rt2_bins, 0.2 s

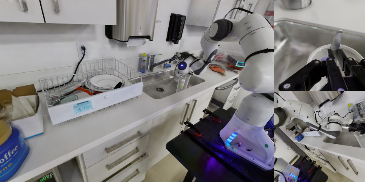R 628 -497 785, 31 -84 -44, -94 -34 -1, 15. Camera -39 691 1252, 67 -55 -50, -60 -79 7

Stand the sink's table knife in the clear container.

0 128 128 124 128 128 127 255
